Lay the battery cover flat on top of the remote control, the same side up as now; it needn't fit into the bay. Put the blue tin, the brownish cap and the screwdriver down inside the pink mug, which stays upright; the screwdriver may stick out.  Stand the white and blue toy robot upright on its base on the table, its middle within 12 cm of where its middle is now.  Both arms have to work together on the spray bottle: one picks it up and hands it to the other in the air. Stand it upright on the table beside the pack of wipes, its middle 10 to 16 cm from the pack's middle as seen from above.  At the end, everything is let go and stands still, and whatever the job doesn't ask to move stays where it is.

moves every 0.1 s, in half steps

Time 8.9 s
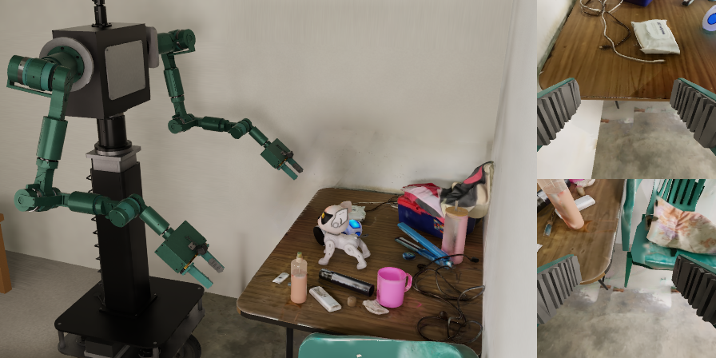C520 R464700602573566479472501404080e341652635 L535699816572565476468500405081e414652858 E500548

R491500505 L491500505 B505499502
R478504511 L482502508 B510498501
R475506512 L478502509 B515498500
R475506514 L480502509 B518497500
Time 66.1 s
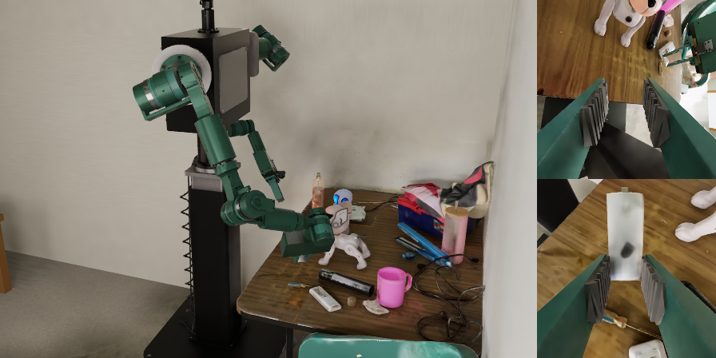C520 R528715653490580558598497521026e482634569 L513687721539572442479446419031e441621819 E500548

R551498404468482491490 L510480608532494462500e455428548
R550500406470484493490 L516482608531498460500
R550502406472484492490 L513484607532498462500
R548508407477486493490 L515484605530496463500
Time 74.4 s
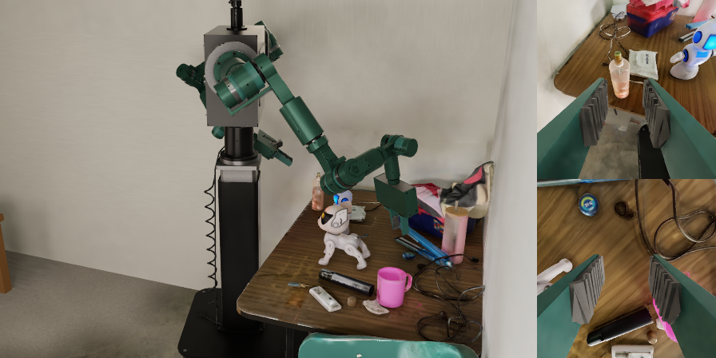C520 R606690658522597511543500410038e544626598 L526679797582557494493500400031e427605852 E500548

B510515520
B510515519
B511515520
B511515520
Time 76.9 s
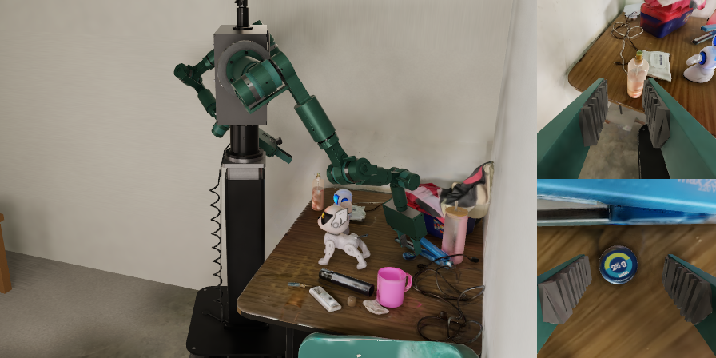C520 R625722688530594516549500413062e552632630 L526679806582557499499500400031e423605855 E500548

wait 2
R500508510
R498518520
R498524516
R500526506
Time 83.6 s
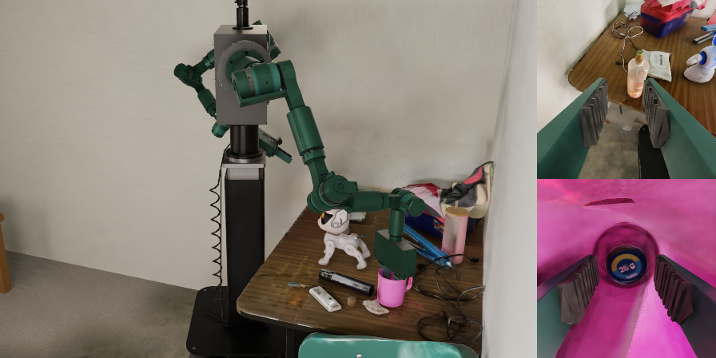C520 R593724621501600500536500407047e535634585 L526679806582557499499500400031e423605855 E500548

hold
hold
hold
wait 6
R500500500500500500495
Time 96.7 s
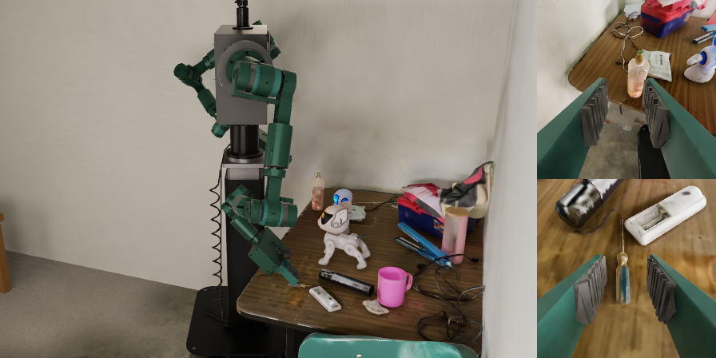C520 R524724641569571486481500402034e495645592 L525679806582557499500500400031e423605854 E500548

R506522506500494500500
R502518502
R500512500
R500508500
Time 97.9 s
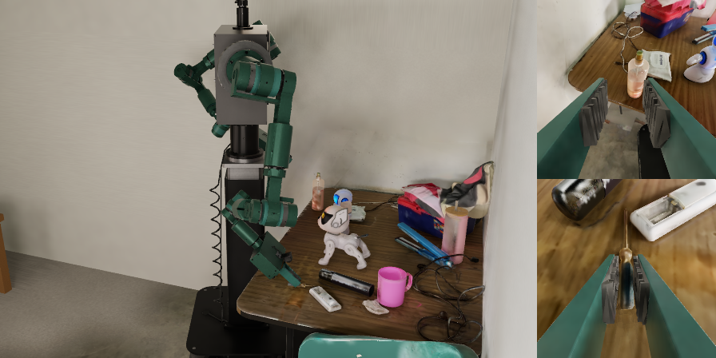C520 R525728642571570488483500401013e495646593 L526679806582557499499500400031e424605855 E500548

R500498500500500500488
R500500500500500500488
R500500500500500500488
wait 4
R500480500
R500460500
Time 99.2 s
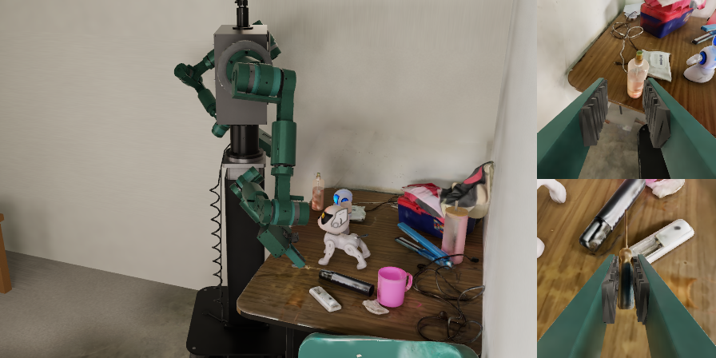C520 R528711642565575490485500401013e502642586 L526679806582557499499500400031e424605855 E500548

R590418469502496532490
R596422467502494536490
R604428467504492542490
R624422449498488548490e784216489
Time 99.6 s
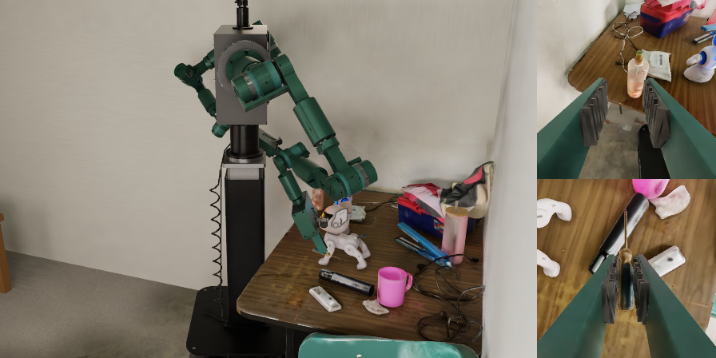C520 R546696638541591497492500400013e547618580 L526679806582557499499500400031e424605855 E500548

R639418437497492556490e655196427
R638418441500496564490e551238404
R636430460506500562490e500322424
R598450488512504540490e490406458
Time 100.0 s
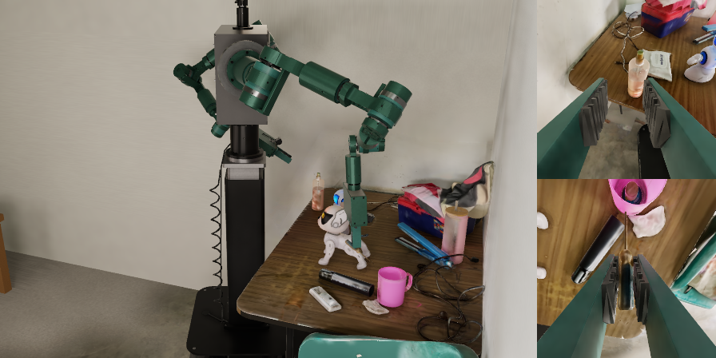C520 R569686626505600495500495400013e565579570 L525679806582557500500500400031e423605854 E500548

R600456490512504540490e498456488
R594484476504498540490
R590502478504500534490
R556510484502498524490
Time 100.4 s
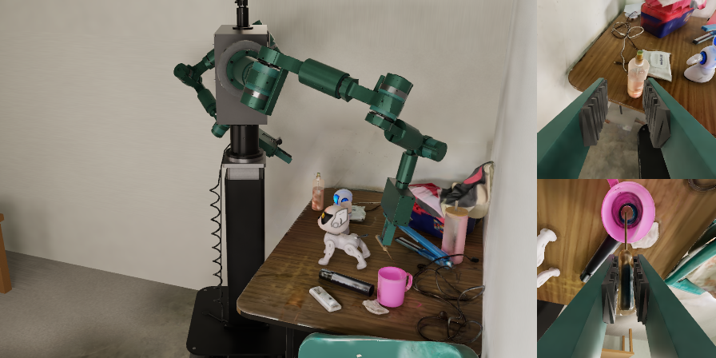C520 R587683622479598499502499400013e567576572 L525679806582557500500500400031e423605854 E500548

R538508492502500514490
R516506498502500506490
hold
hold
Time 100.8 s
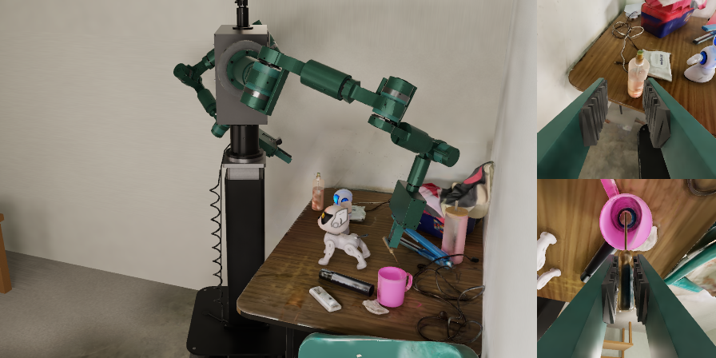C520 R591684621475597499503500400013e569579576 L525679806582557500500500400031e423605854 E500548

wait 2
R500518500
R500538500
R498564500
R496580500
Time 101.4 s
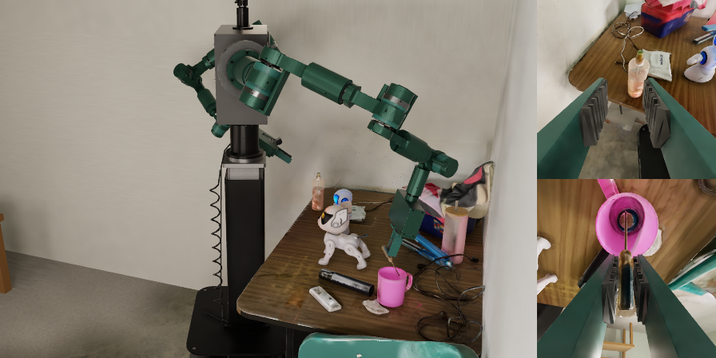C520 R591692621475597500502500400013e569583578 L525679806582557500500500400031e423605854 E500548

R496572502
R498556502
R498542500
R498534500
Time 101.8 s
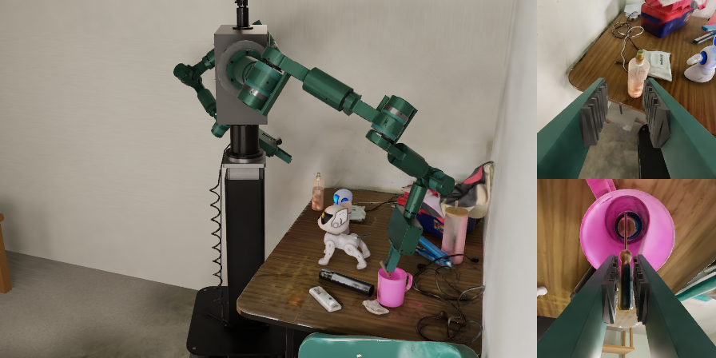C520 R590705621475597500502500400013e569591582 L525679806582557500500500400031e423605854 E500548

R498518500
R500504500
hold
hold
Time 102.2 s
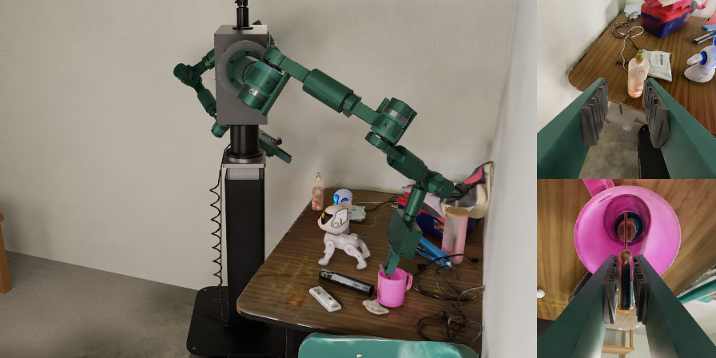C520 R590707621474597500502500400013e569592583 L525679806582557500500500400031e423605854 E500548

hold
hold
R500500500500500500515
R500500500500498500515
R500500500500498500511
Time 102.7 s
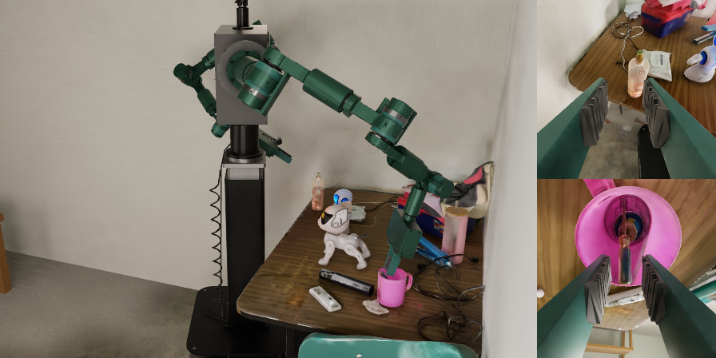C520 R590707621474597500502500400026e569592583 L525679806582557500500500400031e423605854 E500548

hold
hold
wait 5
R500482500
R500466500
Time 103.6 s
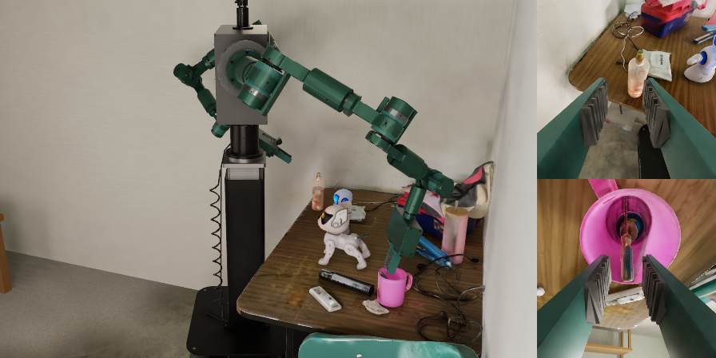C520 R590704622475597499504500400027e569590581 L525679806582557500500500400031e423605854 E500548

R496440500498500494500
R490422500498500490500
R482422498500500478500
R476428496502500468500
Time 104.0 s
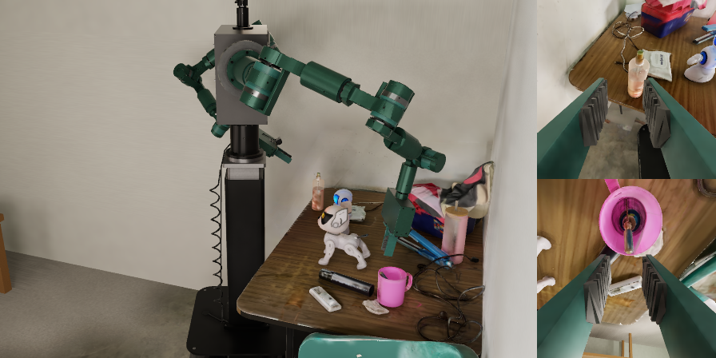C520 R587689622486599499503499400027e566580573 L525679806582557500500500400031e423605854 E500548

R478448494502498474500
R488466494500500484500e474482466
R494484498500500492500e486498484
hold
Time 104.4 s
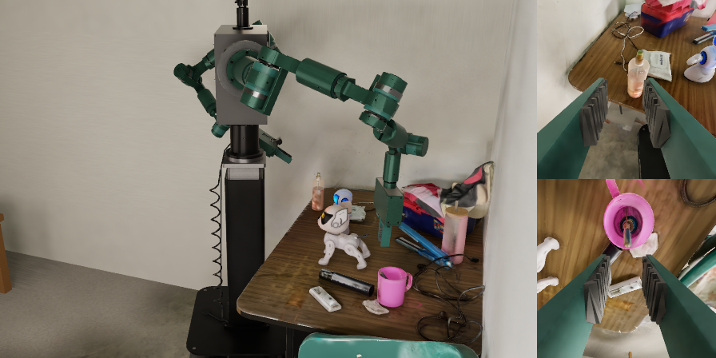C520 R584683622497600500503500400027e562574566 L525679806582557500500500400031e423605854 E500548

hold
hold
hold
hold
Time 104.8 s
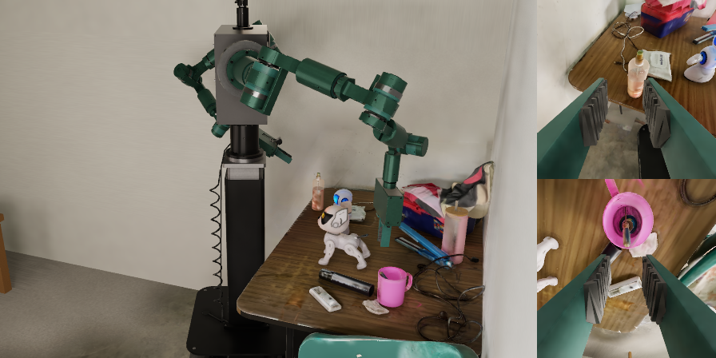C520 R584683621497600500503500400027e561574566 L525679806582557500500500400031e423605854 E500548

hold
hold
hold
hold
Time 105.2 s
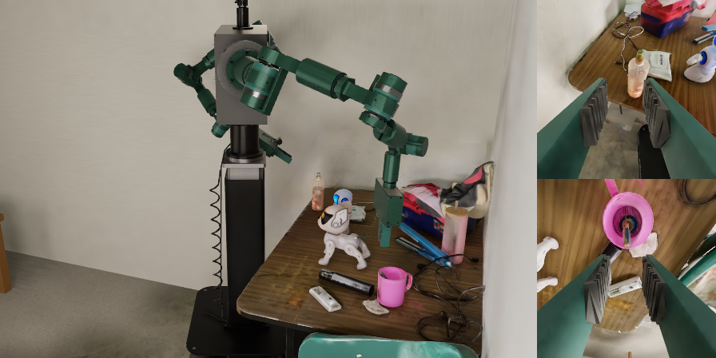C520 R584683621497600500503500400027e561574566 L525679806582557500500500400031e423605854 E500548

hold
hold
hold
hold
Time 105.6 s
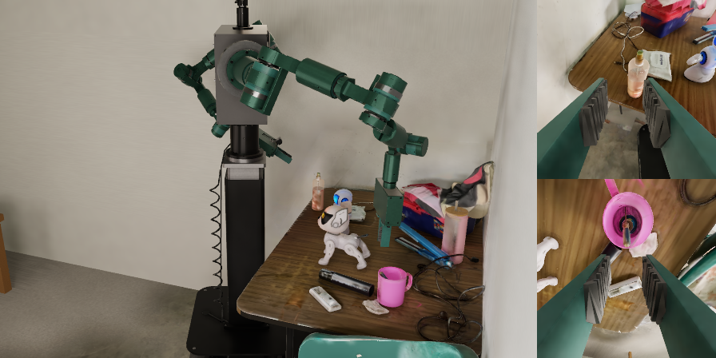C520 R584683621497600500503500400027e561574566 L525679806582557500500500400031e423605854 E500548

done
